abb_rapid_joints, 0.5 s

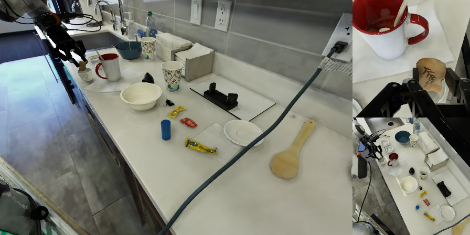R joints 34 49 20 -72 -41 82 -30, 507 357 89, 2 -68 -74, -100 -2 -1, 38. Camera 80 -399 393, 66 40 -64, 51 -86 0
MoveAbsJ [34.0,49.4,19.8,-71.7,-40.7,82.4,-29.9], vmax, fine, tool0;
g_MoveTo 37.8;

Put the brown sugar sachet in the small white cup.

MoveAbsJ [34.1,52.0,19.6,-69.6,-40.6,82.7,-29.9], vmax, fine, tool0;
g_MoveTo 0.3;
